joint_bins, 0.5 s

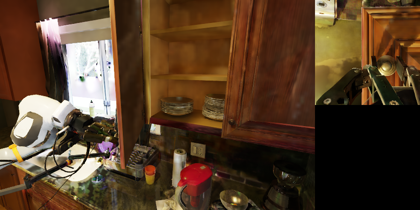R joints -24 -80 38 -134 7 127 33, 334 189 596, 87 -37 -34, 39 92 0, 31. Camera 337 -331 835, 27 94 -23, 96 -27 0

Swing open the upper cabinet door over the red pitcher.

129 125 132 139 120 109 141 221
